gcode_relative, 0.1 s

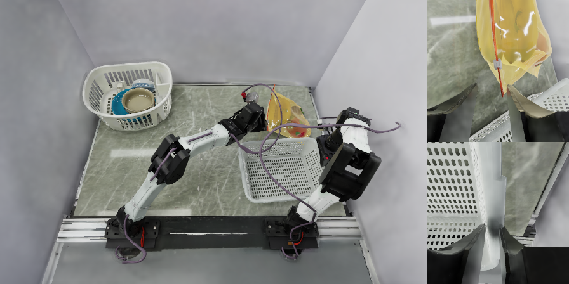R 234 -459 110, 3 1 -100, 8 -100 -1, 18. L 408 -215 146, 69 -55 -47, -29 -80 52, 39. Camera -174 12 962, 51 -2 -86, -1 -100 1

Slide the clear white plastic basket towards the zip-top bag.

T1 G91 G1 X-0.5 Y-0.5 Z9.7 A-0.2 B0.2 C0.0 S44.5
T2 G91 G1 X5.1 Y-5.3 Z0.3 A0.0 B-0.1 C0.3 S38.0
